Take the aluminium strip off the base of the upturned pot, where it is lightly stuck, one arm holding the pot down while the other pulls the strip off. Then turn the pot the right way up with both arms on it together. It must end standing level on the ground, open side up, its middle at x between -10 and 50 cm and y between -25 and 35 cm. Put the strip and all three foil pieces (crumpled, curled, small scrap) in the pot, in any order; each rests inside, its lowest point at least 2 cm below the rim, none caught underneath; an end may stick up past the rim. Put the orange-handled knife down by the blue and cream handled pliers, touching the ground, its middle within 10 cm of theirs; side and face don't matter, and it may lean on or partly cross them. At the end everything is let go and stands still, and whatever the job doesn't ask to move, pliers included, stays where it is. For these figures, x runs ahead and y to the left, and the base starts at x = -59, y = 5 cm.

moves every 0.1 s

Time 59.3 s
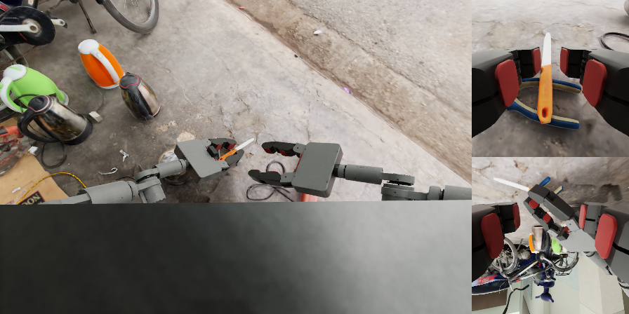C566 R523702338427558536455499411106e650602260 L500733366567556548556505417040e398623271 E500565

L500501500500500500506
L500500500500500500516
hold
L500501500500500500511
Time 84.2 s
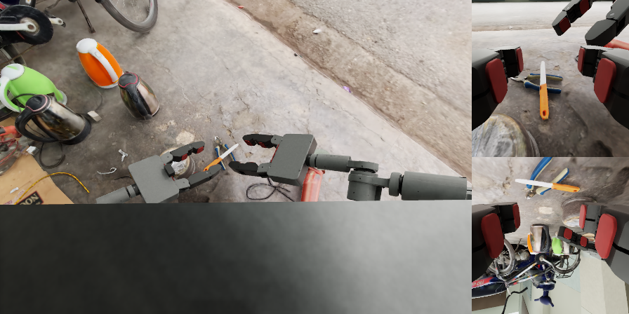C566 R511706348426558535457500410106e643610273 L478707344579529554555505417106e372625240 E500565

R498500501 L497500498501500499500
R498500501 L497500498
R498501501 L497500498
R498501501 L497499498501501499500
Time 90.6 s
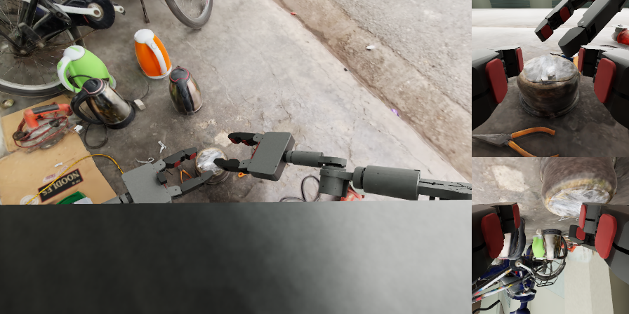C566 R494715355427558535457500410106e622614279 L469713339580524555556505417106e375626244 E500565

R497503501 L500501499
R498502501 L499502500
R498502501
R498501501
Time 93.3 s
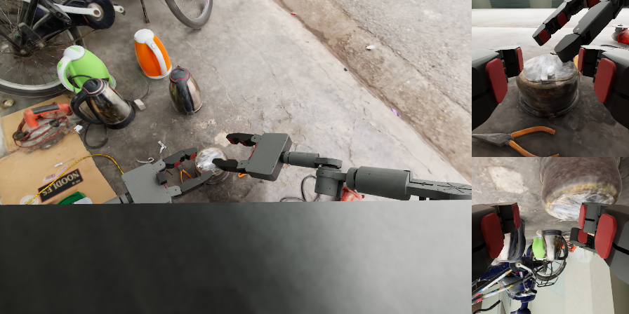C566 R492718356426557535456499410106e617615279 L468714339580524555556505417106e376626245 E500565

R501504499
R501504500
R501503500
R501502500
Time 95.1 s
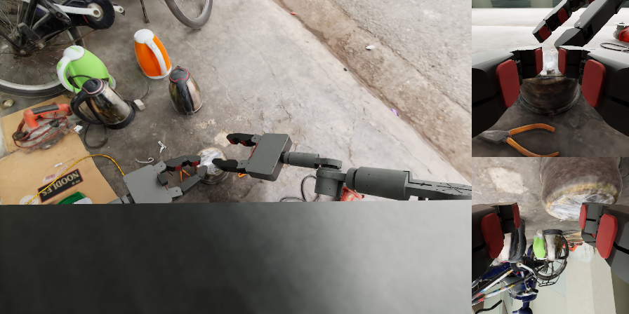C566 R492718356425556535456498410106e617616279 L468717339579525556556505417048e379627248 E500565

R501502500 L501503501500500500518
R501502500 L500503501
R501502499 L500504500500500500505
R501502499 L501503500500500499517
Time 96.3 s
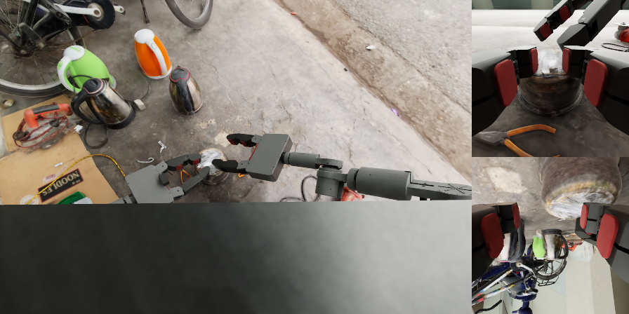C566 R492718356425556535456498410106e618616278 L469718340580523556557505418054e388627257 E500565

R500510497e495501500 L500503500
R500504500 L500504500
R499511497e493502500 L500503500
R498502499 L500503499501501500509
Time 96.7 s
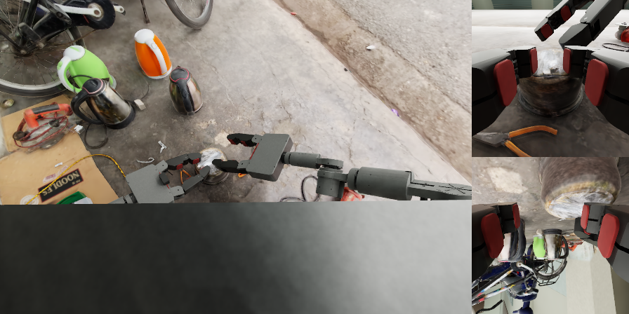C566 R492718355425556535456498410106e618616278 L469718341580523556557505418049e389627259 E500565

R498510497e498506501 L499504500
R499505499e499503501 L500504500500500500508e500503501
R499508499e495501501 L500504500
R501503501 L499505500500500501506
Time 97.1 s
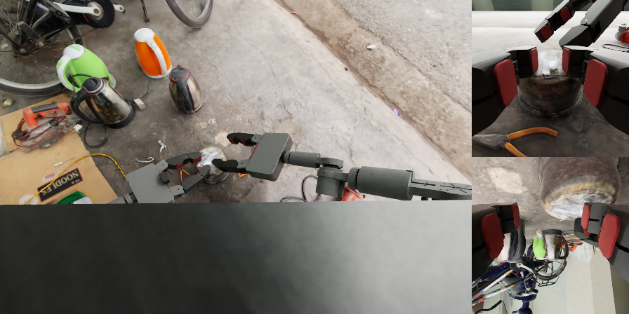C566 R488715354425557535456498410106e614614277 L466716340580522556557505418052e385626258 E500565

R500508497e496501500 L499505499
R498502499 L499505499
R498509497 L500500500
R497502499
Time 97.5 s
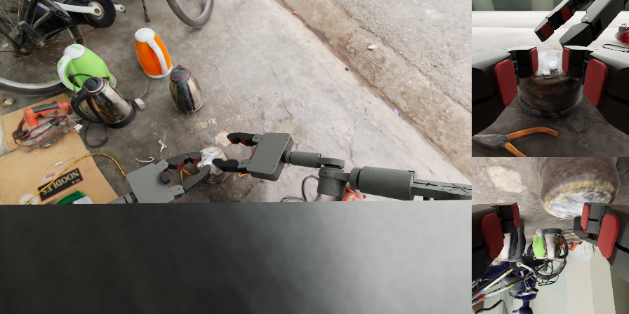C566 R488715355425556535456498410106e615614277 L466716340580522556556505418052e385626258 E500565

R496510496 L500501499
R497502499 L500500500
R495509496
R499504499e497500501 L500502499
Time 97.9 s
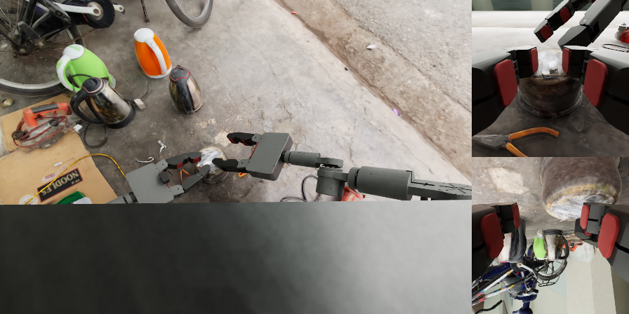C566 R488715355426556536456498410106e614614277 L465716340580522556556505418052e385626258 E500565

R501502499 L499503499
R501502500 L499503498
R501503500 L499502499e503500503
R501502500 L500502499e505500505
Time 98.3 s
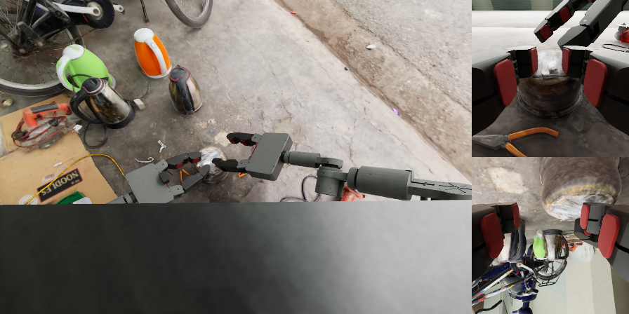C566 R488715355425556535456498410106e614614278 L465716340580522556557505418052e385626257 E500565

R501502500 L502502498
R501502500 L500502499500500500505
R501502499 L500502499
R501502499 L500502499
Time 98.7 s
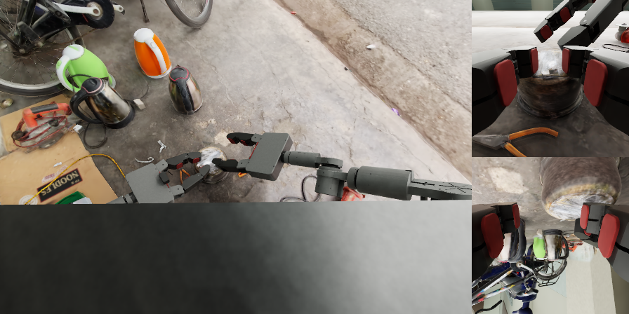C566 R488715355426557535456498410106e614614278 L465716340580522556557505418052e385626257 E500565

R501502500 L500502499500500501506
R501502500 L499502500
R501502500 L499502499500500500506
R501502500 L499502499
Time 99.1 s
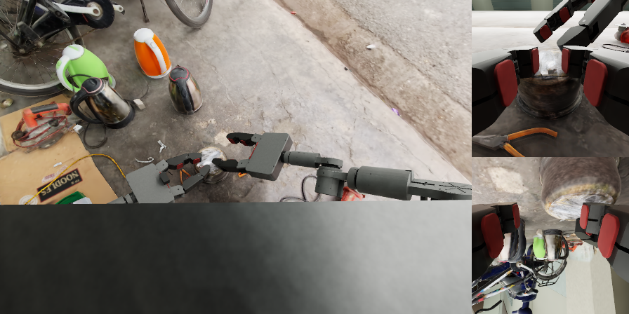C566 R488715355425557535456498410106e614614278 L466716340580522556557505418049e386626257 E500565

R500502499 L500502499
R501502499 L500502500
R501502500 L499502500
L499502499
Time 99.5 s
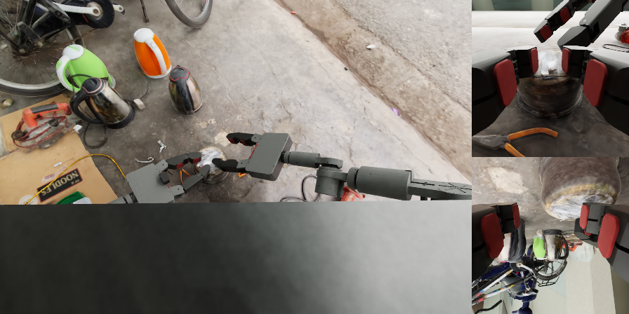C566 R488715355425556535456498410106e614614278 L466716340580522556557505418053e386626257 E500565

L500502500
R501502499 L500502499
R501502500 L499502499
R501502500 L499502500
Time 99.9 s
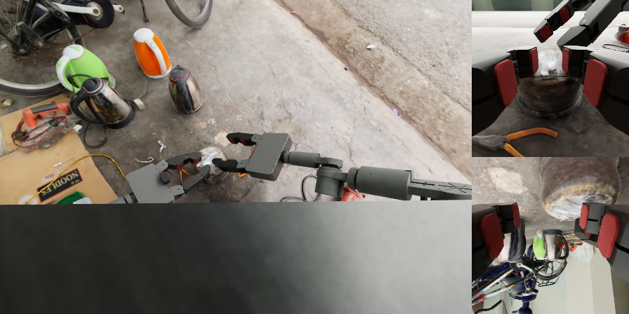C566 R488715355425556535456498410106e614614278 L466716340580522556557505418052e386626258 E500565

R501502499 L499503500
R501502500 L500503499500500501508
R500502500
hold
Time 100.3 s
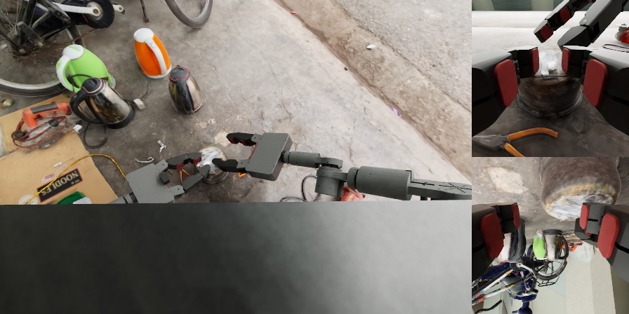C566 R488715355425556535456498410106e614614278 L466716340580522556557505418052e386626258 E500565

R501502500 L499502499500500500506
R502502500 L499501500
R502502500 L500502500500500501506
R501502500 L500502499
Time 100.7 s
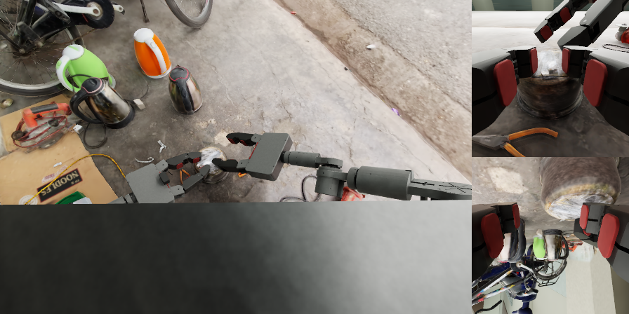C566 R488715355425557535456498410106e614614278 L466716340579522557557505418053e386626257 E500565

R500502499
R501502499
R501502500
R501502500
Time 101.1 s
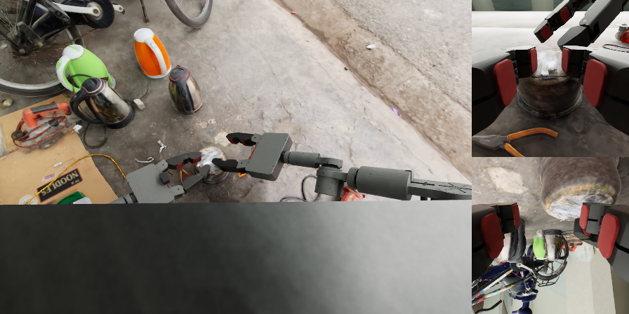C566 R488715355425556535456498410106e614614278 L466716340579522556557505418053e386626257 E500565

hold
R501502500
L498501499
R500502499 L497501498
R501502500 L497501497500500500506
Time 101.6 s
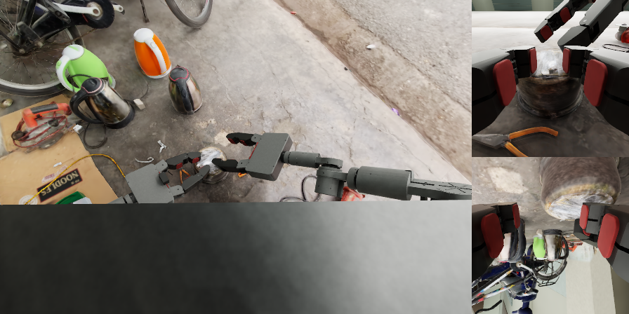C566 R488715355425556535456498410106e614614278 L465716340579522557557505418054e385626257 E500565

R501502500 L498501498
R501502500 L498502498
R501502499 L497502497500501501509
R501502500 L496502497
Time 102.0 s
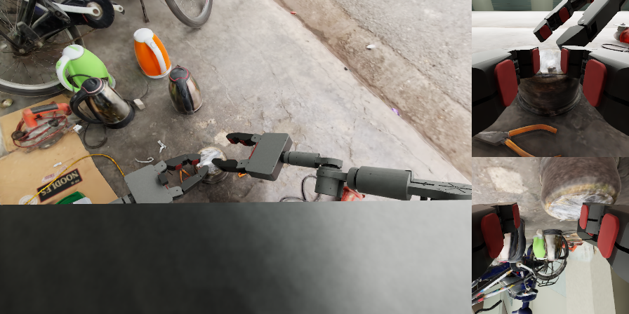C566 R487715355425556535456498410106e614614278 L464716339580522556557505418051e385626257 E500565

L497502498500500500506
L499502499
R501502499
R501502499
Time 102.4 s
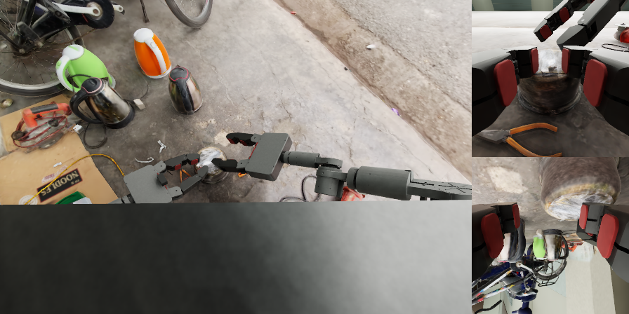C566 R487715354425556535456498410106e614614278 L464716339580522556557505418052e385626257 E500565

hold
hold
hold
hold
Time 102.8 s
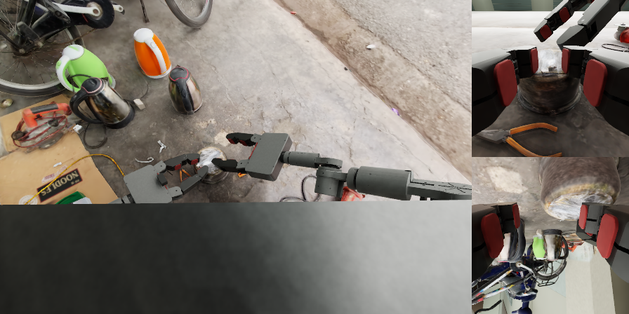C566 R487715354425556535456498410106e614614278 L464716339580522556557505418053e385626257 E500565

hold
hold
hold
hold
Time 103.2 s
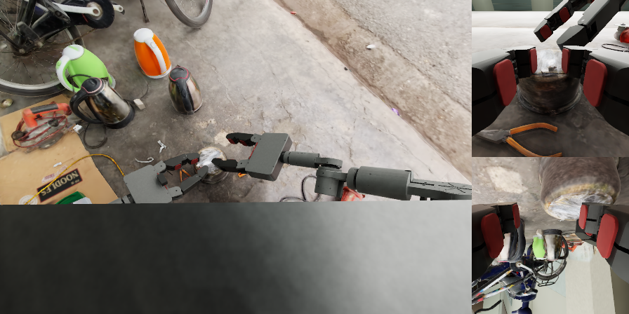C566 R487715354425556535456498410106e614614278 L464716339580522556557505418053e385626257 E500565

hold
hold
hold
hold
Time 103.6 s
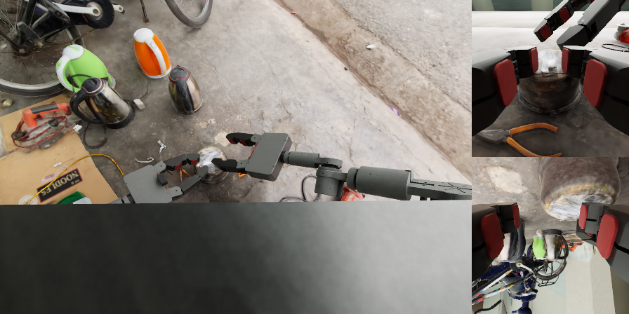C566 R487715354425556535456498410106e614614278 L464716339580522556557505418053e385626257 E500565

L499501499500500500505
L499502500
hold
L500502499500500501505
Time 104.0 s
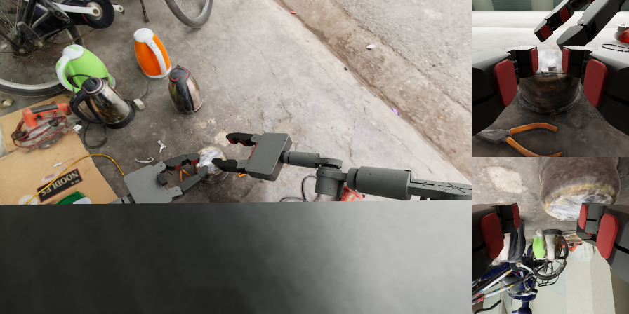C566 R487715354425556535456498410106e614614278 L464716339580522556557505418051e385626257 E500565

hold
hold
L499501500500500500505
hold
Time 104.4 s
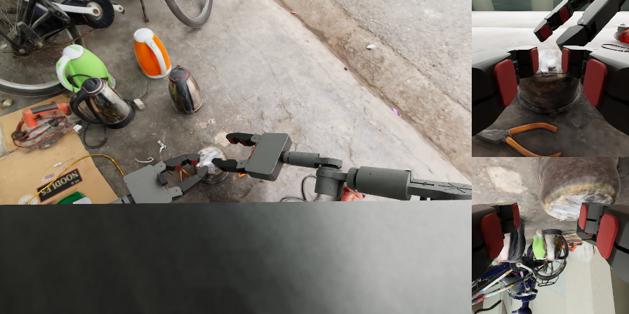C566 R487715354425556535456498410106e614614278 L464716339580522556557505418052e385626257 E500565

L499502499
L499502499
hold
hold
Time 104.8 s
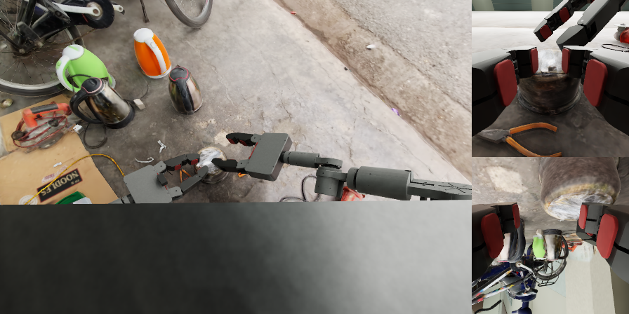C566 R487715354425556535456498410106e614614278 L464716339580522556557505418052e385626257 E500565

hold
L500502499500500501506
hold
L500502500500500501507
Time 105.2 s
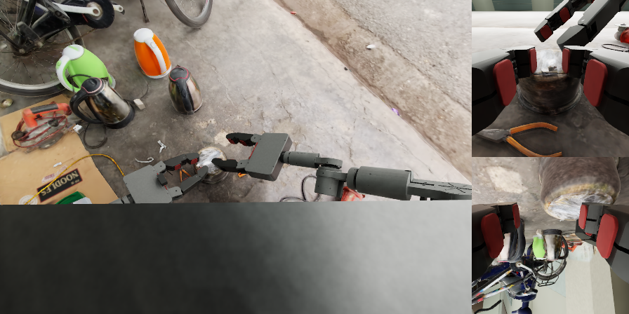C566 R487715354425556535456498410106e614614278 L464716339580522556557505418052e385626257 E500565

hold
hold
hold
L500502499500500500505
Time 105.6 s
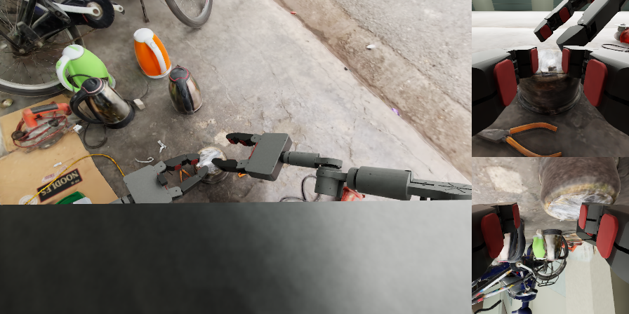C566 R487715354425556535456498410106e614614278 L464716339579522556557505418051e385626257 E500565

hold
hold
hold
L500502501500501501460
L501502501500501501460
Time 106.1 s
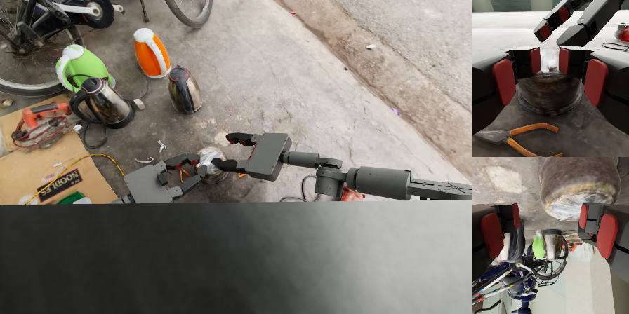C566 R487715354425556535456498410106e614614278 L464716339580522556556506418022e385626257 E500565

L503503501499500500480
L503503502
L502502502
L502502502
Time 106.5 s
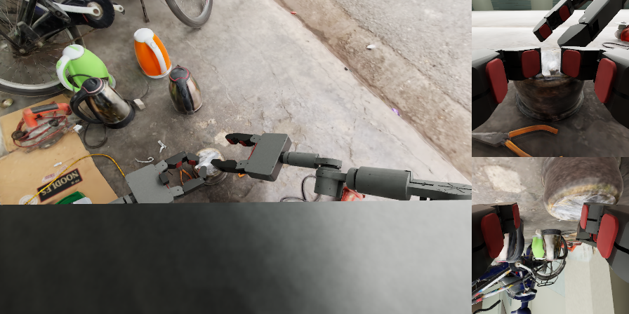C566 R487715354425556535456498410106e613614278 L465716340580523556556505418003e385626257 E500565

L502503502
L502504502
L501503501
L500503500
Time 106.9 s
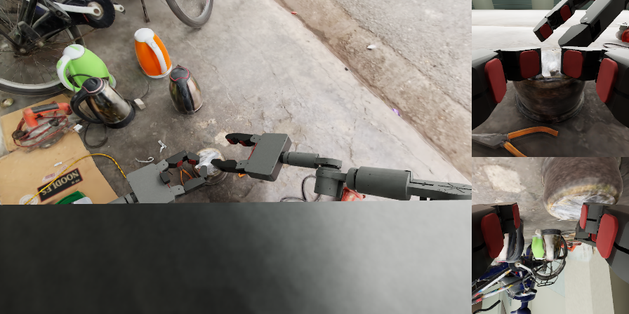C566 R487715354425556535456498410106e613614278 L466717340579523556557504418003e386626258 E500565

L499503500
L499503500
L500502500
L500500500
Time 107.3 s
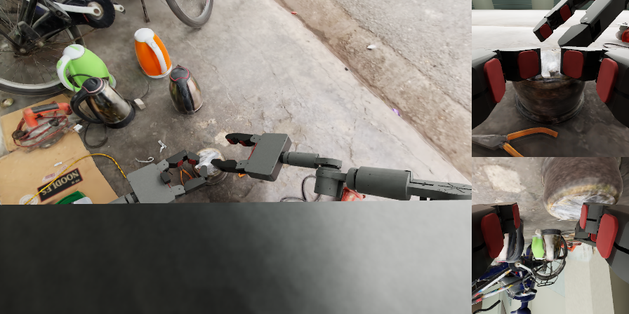C566 R487715354425556535456498410106e613614278 L466717341579523556557504418003e386626258 E500565

hold
hold
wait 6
L500499500
L500497499
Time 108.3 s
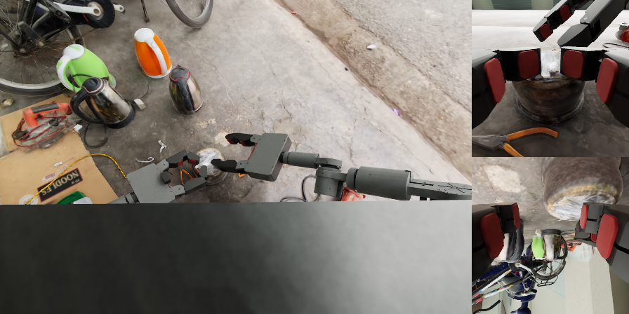C566 R487715354425556535456498410106e613614278 L466717340580523556557505418003e386625258 E500565

L500496499
L500496500
L500494500
L500493499
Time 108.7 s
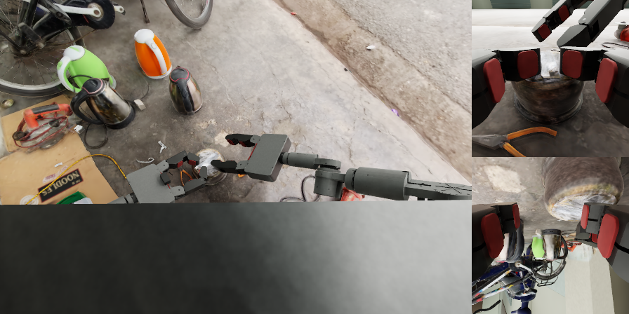C566 R491718355425556535456498410106e616616279 L470718341580524555556505417003e388627258 E500565

L500492499e467501461
Re502502500 L500490500e462504456
R502503501 L497491497e471501466
L498490498
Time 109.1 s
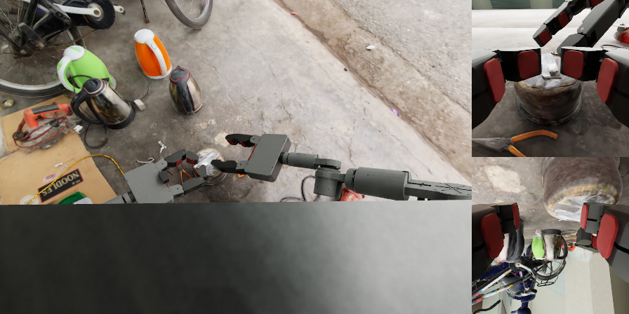C566 R491718355425556535456498410106e616616279 L470714341580524556556506417003e378627246 E500565

L500487499
L500485499
L499484498
L500483498
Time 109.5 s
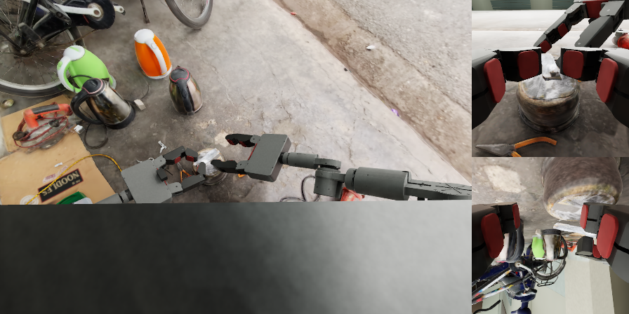C566 R491718355425556535456498410106e616616279 L470707341580524556556506417002e372626239 E500565

L500491498
hold
hold
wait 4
R501500500 L497500505499499501498
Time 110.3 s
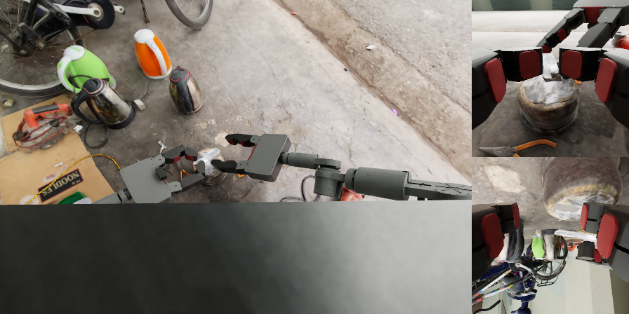C566 R491718355425556535456498410106e616616279 L470705341579524556556505417002e370625237 E500565

L493500511
R501500500 L492501512499499502498
R500499501 L492500511
R500498501 L492500512499499501498
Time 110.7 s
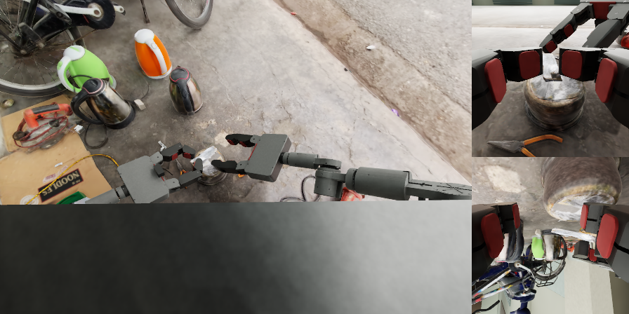C566 R491718355425557535457499410106e617616279 L467706345578527556557505418002e368624238 E500565

L493500511
R501499500 L493500511499499502498
R501498500 L493499512
L492501512498499502498
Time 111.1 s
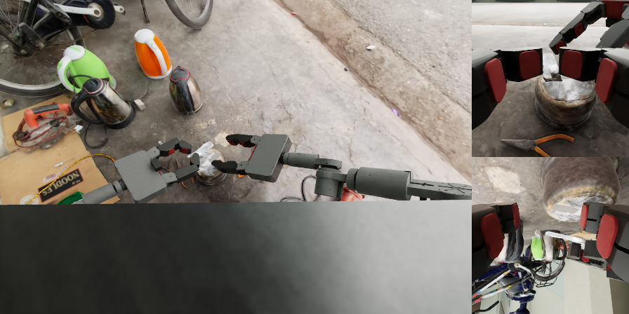C566 R491718354426557535457499410106e618615279 L463706350577530557559504419002e366623240 E500565

R501498500 L492500513
R500498499 L492500512499499502498
R501499500 L493499511
R502498499 L492502510499499501498
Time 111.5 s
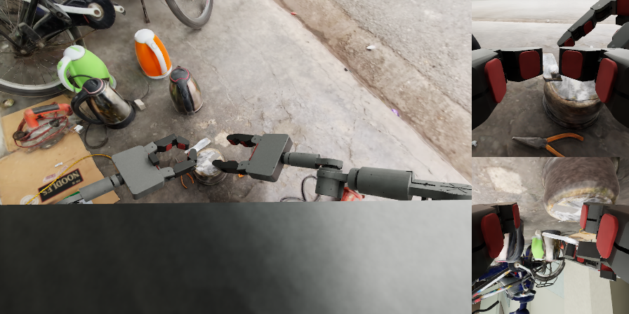C566 R492717354426557535457499410106e619615279 L460705354575532558559504420002e364621243 E500565

R502497499 L493501511499499501498
R503498499 L493501513499499502498
R503498499 L492502513
R503498499 L491503512499500501498
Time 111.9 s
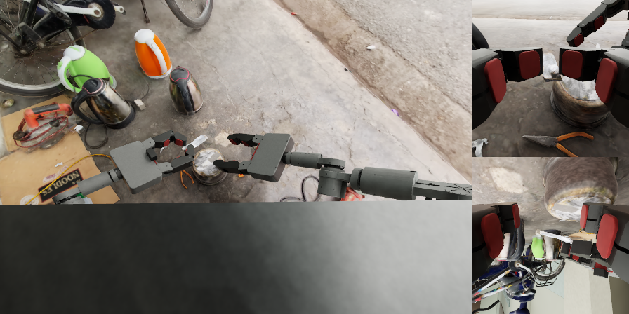C566 R493716354426557535457499410106e621615278 L457706359574534558560504420002e363620246 E500565

R503498499 L494502510499500501498
R504498499 L494503510499499502498
R504498498 L493505511499499502498
R504498498 L493507511499499502498
